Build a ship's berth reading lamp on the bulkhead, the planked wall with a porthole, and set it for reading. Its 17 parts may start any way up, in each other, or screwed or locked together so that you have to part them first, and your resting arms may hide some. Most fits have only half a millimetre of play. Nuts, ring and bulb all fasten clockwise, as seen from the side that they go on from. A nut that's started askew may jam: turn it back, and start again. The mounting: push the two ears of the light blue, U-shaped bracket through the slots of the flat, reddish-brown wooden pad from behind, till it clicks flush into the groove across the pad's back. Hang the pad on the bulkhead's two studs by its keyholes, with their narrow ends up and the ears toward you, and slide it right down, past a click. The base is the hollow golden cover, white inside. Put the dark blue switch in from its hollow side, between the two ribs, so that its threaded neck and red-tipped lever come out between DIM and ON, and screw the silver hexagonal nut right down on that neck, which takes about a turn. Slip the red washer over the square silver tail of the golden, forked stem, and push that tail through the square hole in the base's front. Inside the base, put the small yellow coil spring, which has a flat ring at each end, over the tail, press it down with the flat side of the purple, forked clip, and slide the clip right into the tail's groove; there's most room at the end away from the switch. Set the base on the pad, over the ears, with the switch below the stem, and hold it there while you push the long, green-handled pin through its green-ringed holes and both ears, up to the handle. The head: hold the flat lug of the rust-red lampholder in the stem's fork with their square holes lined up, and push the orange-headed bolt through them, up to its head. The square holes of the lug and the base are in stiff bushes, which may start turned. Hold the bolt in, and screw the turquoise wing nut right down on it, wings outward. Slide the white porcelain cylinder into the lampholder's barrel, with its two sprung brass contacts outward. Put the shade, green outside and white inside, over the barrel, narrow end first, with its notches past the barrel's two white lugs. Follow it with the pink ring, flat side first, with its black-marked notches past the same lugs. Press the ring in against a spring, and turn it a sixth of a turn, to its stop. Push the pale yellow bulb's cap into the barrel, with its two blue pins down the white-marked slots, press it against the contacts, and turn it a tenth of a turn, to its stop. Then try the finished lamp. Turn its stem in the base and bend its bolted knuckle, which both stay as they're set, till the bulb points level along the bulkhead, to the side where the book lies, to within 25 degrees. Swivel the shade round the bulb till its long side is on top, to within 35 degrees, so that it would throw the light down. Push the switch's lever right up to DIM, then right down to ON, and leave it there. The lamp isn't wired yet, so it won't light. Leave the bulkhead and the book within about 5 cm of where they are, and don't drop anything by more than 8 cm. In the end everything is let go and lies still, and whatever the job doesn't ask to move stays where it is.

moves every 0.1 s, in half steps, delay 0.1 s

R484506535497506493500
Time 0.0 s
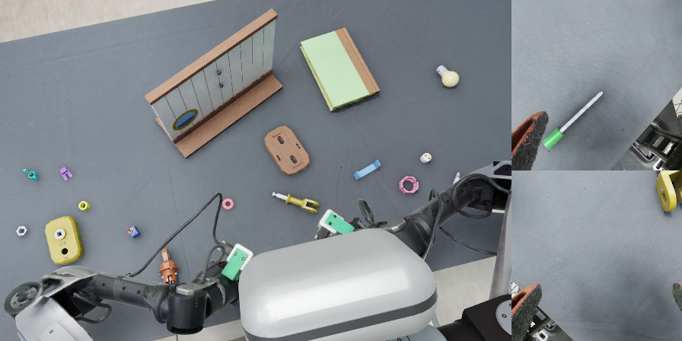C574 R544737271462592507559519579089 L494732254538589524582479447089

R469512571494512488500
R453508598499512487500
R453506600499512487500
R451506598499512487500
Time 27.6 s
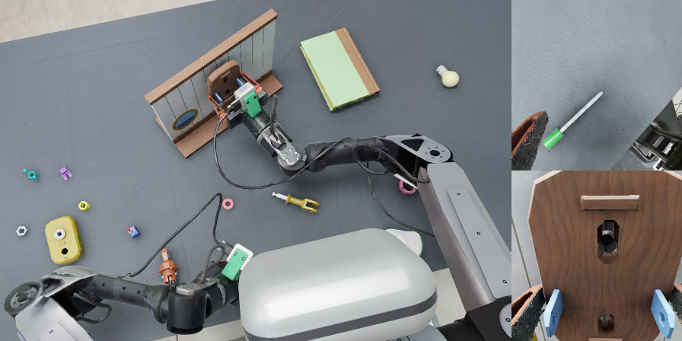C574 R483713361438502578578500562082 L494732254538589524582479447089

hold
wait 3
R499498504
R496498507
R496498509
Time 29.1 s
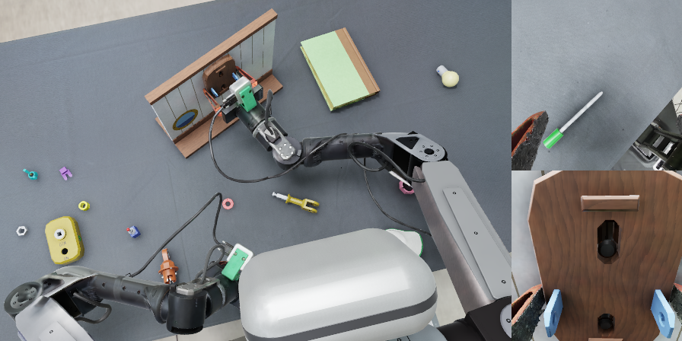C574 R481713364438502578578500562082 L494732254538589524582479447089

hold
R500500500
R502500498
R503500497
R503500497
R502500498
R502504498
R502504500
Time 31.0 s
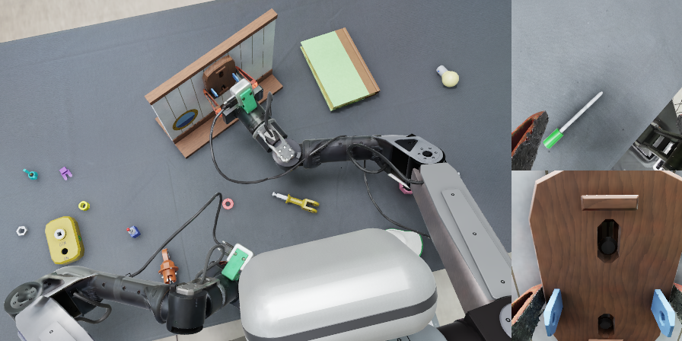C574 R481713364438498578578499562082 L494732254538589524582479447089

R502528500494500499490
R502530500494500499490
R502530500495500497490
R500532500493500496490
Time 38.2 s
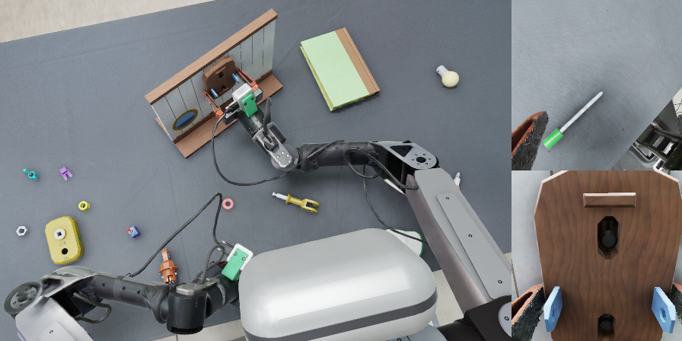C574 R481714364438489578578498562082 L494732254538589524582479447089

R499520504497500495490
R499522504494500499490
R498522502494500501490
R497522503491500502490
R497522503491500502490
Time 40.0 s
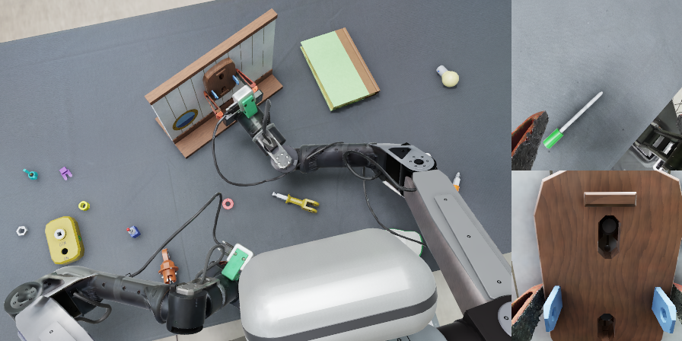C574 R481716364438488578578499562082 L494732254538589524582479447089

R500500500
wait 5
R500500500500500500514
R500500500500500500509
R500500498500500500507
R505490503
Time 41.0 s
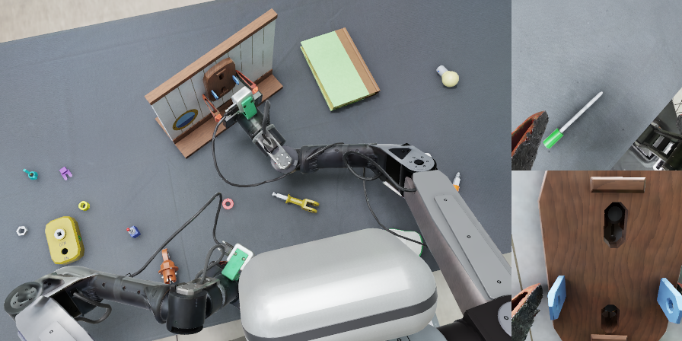C574 R480718363437491577577499563089 L494732254538589524582479447089

R503488505
R501490504
R500492502
R500494502
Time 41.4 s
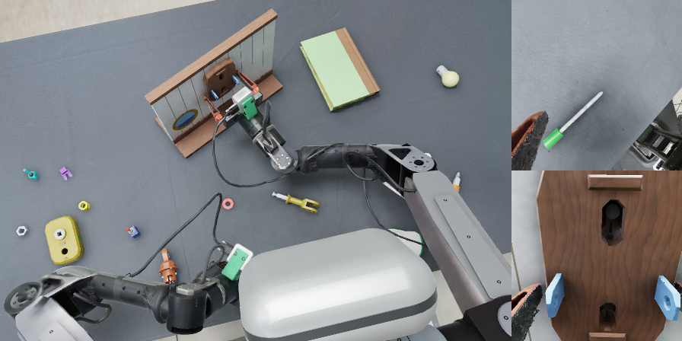C574 R481717363438490578578499563089 L494732254538589524582479447089

R500496502
R500496502
hold
hold
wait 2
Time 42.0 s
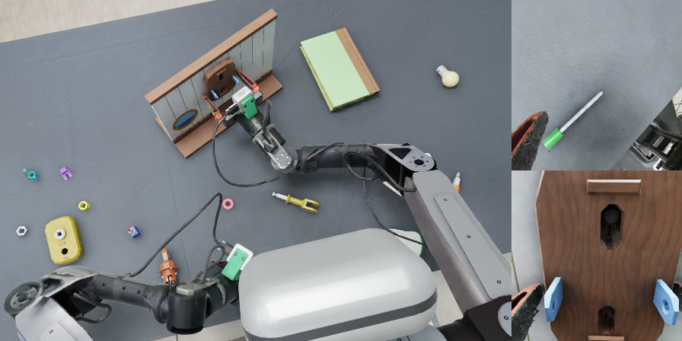C574 R480717364438490577578499563089 L494732254538589524582479447089

hold
R527502471 L460486515496504507460
R554504443502500500500 L421472533495510513460
R581514453 L387468556499508520466
R600528484 L380476561497504522485
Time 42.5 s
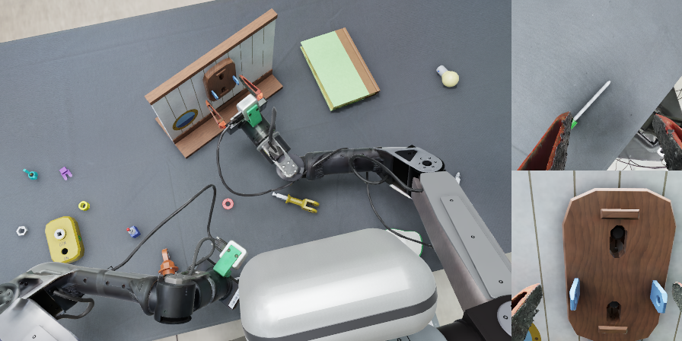C574 R486715355436487576577499564089 L484729257534592517578482440046

R612520513 L383484555496506520495
R613514526 L385488556498506520500
R572512518 L384494551496504520500
R535512510 L387500548494506519500
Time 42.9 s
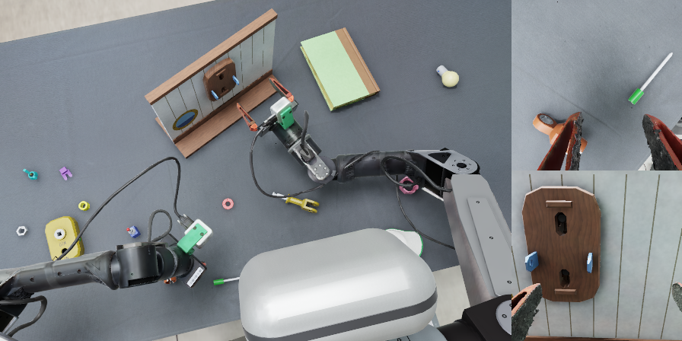C574 R505716359438488578578497562089 L462727266522597511574490433041

R509508498 L387506546494506519500
R497506493 L389512545494506519500
R497508493 L392520541494506517500
R499506496 L395526538492506517500
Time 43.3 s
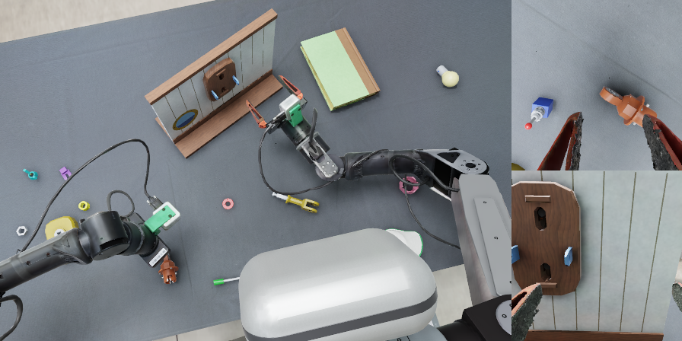C574 R506717359438488578578497562089 L444729274512599506570496428041

R500504498 L399534537492508517500
L405542540492508517500
L446528523495504511500
L486514507
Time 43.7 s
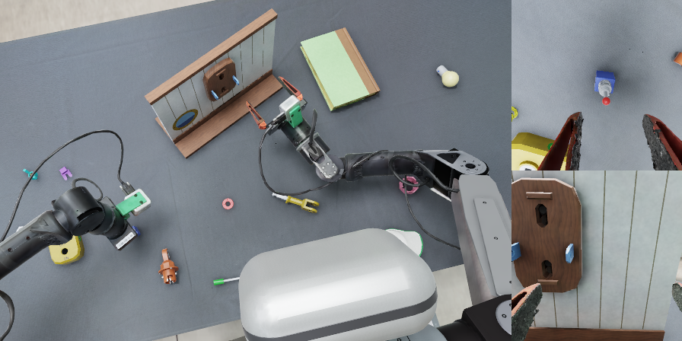C574 R506717359438489578578497562089 L422735282499600501567502425041

L506504499
L504502499
L502502498
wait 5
L507516497498506498500
L511530496498514498500
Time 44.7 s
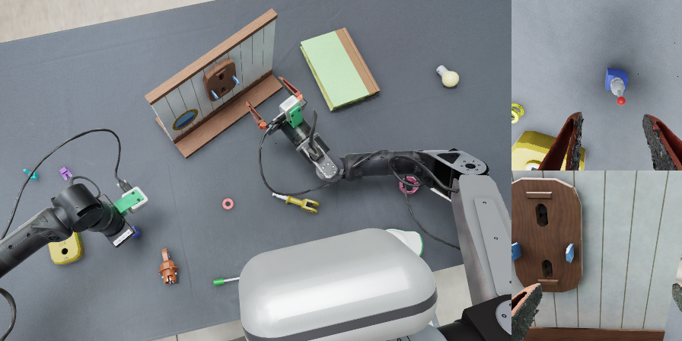C574 R506717359438489578578498562089 L423736282499600501565501424041

L513540495497514497500
L513542495497514497500
L507544497498508500500
L502544498
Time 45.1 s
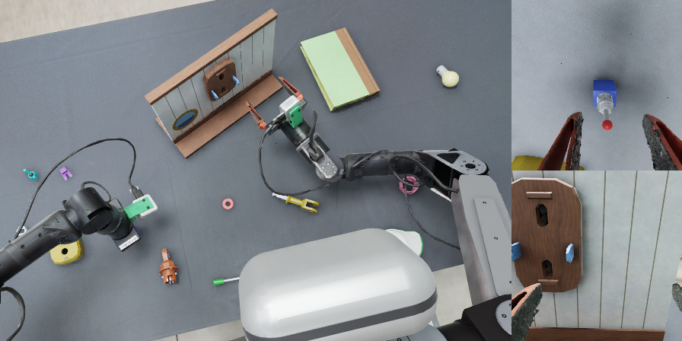C574 R506717359438489578578498562089 L426744281501600499556498417041

L500526500
L500524498
L500524502
L498528500
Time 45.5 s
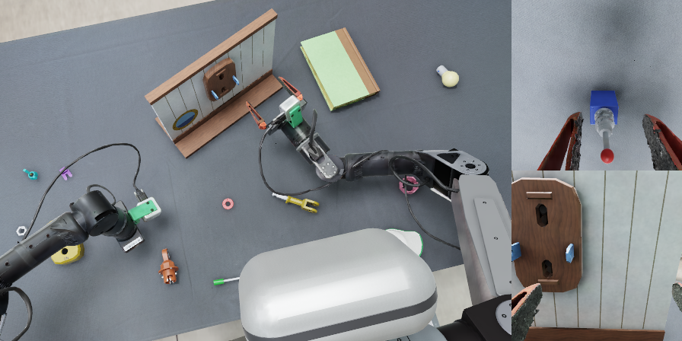C574 R506717359438489578578498562089 L426750280501600498556498417041

L498516502
L498514502
L500514502
L500516500
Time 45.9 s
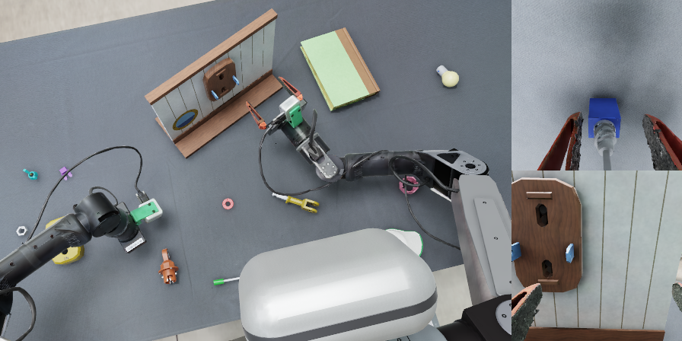C574 R506717359438489578578498562089 L426752280501600498556498417041

L500516502
L498516502
L498514502
L498508502
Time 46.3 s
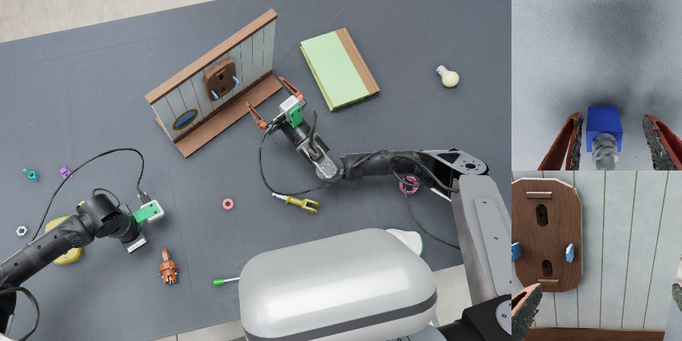C574 R506717359438489578578498562089 L426755280501600498556498417041

L498502502
hold
L497500503
hold
L498500502500500500465
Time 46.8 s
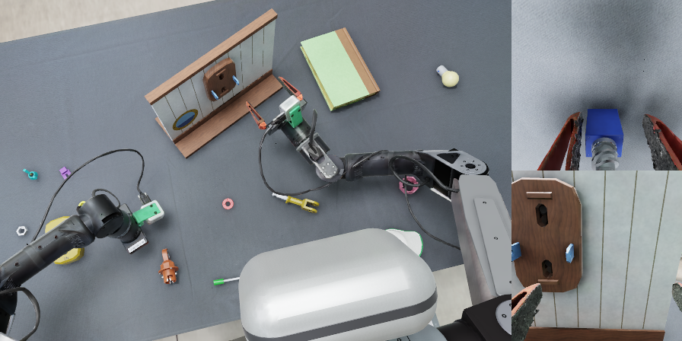C574 R506717359438489578578498562089 L426756280501600498556498417041

L500500502500500500465
L500500500500500500480
L500500500500500500486
L500500500500500500486
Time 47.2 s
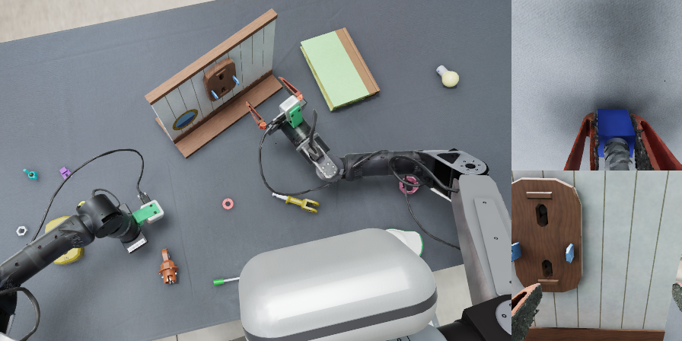C574 R506717359438489578578498562089 L426756280501600498556498417021

L500500500500500500486
hold
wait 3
R489494459497488503460 L507456497497494495490
R478486417495476505460 L515412497492490490490
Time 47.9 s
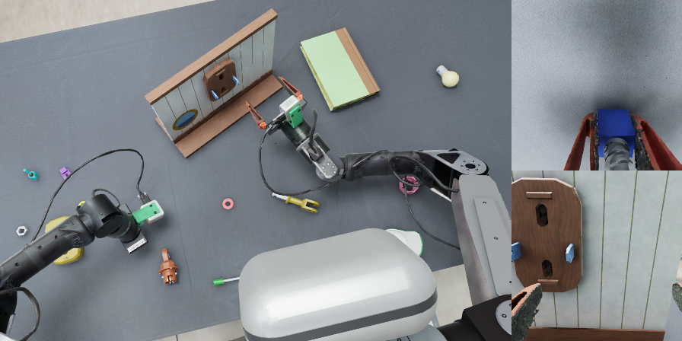C574 R505717358437489577577498563082 L426755280502600497556497418021

R475484394495470505461 L536404506486478480490
R482486399495474503480 L553418512480468471490
R483488402493474503492 L562432508477468466490
R480486399493472505500 L564434508477466466490
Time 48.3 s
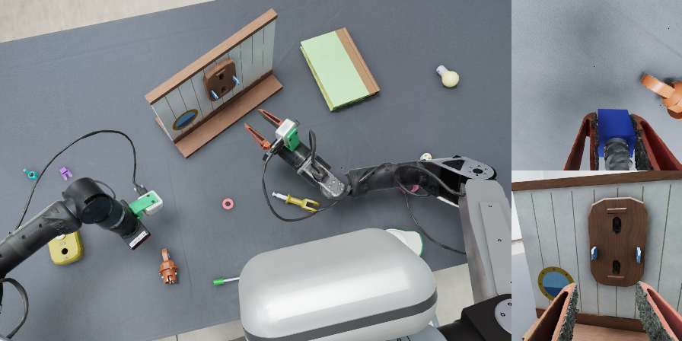C574 R498713335422489561561505579037 L437738278524596484568471432021

R480486399495472505500 L564436506475466468490
R480486399495472503500 L564436506475468468490
R476486396493472505500 L563436504475466466490
R475484394490472506500 L561436502475466466490
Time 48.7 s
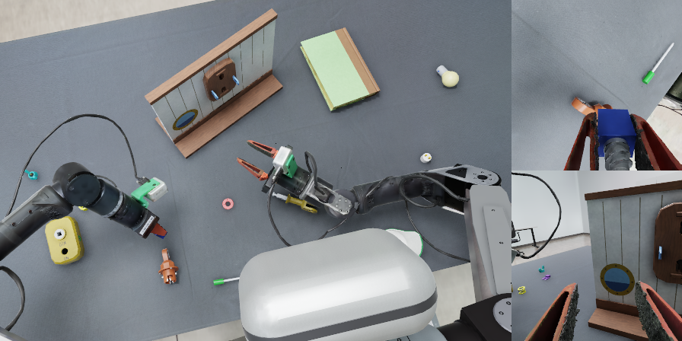C574 R493710314411488545544509589037 L451726278552582475571443458021

R475484394493472505500 L560440499473466467490
R475482394493472505500 L562440496473466467490
R474482396493472505500 L562442496473466465490
R473482393492470506500 L561442495473466465490
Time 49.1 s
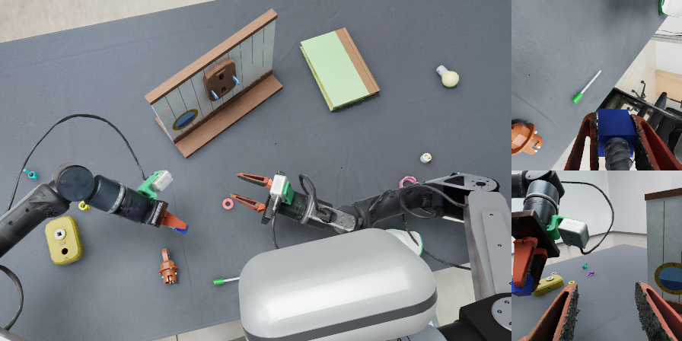C574 R490707297405487530528513595037 L463714279573564477562423484021

R473480393492470506500 L561442491471468465490
R473480393493472505500 L562442489471468465490
R482486434493482505500 L535468491482482480490
R492492473495494503500 L507492489495496495490
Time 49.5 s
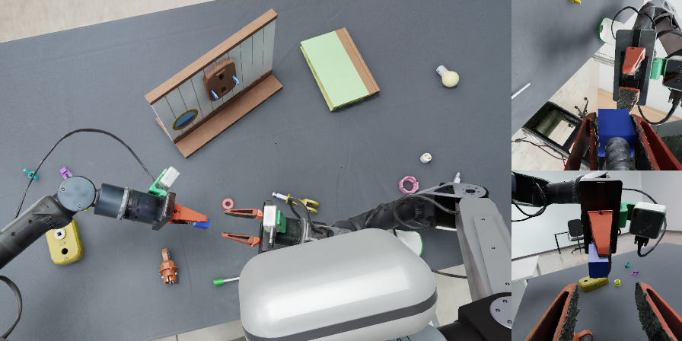C574 R485704277402485512509517598037 L475703280590541486543410511021

R497498495 L497500493
L497500495
L499498496
L499498496
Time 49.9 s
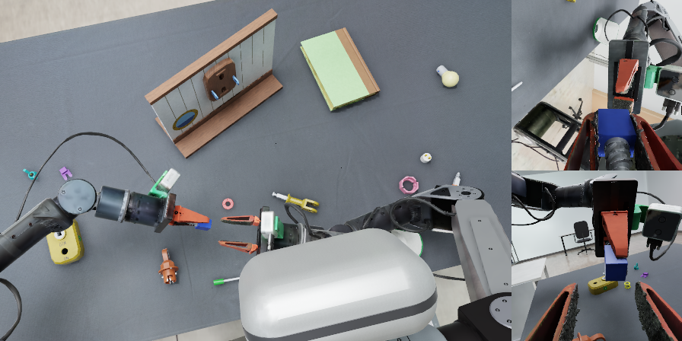C574 R484703275402484510507518598037 L476702279591540487541410512021

hold
hold
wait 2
R487496511504500499500
R477494519506500499500
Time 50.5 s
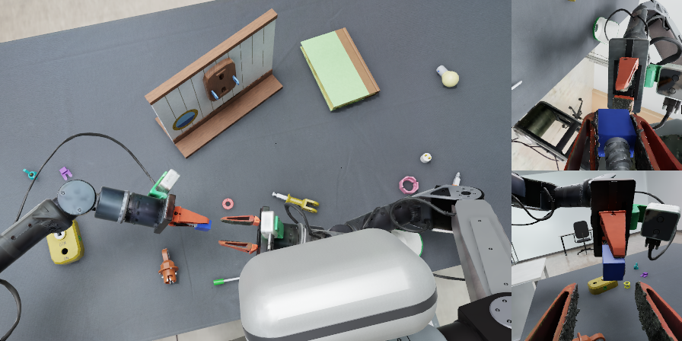C574 R484704275402485510507518598037 L476702279591540487541410512021

R474492525508502500500
R480492518506502501500
R482492508
R482494506
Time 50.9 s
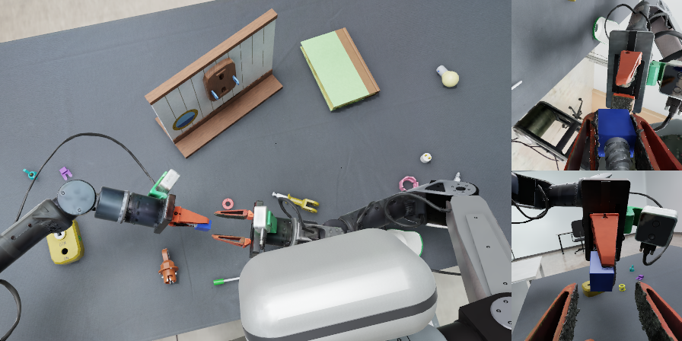C574 R480703278402485511508515598037 L476702279591540487541410512021

R481492504
R481494504
R481494504
R481494504
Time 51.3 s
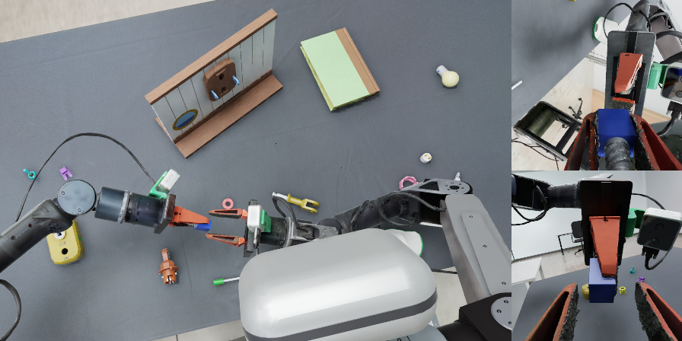C574 R477702279402485511508516598037 L476702279591540487541410512021

R487494505
R493496505
R497498503
R497498503
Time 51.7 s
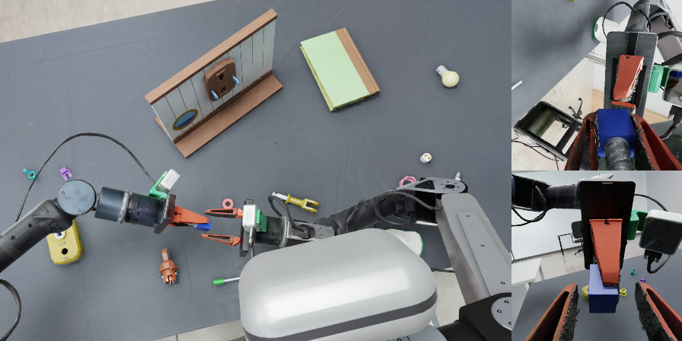C574 R475702279402485511508515598037 L476702279591540487541410512021

R497498503
R497498503
hold
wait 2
R500500500502500500463
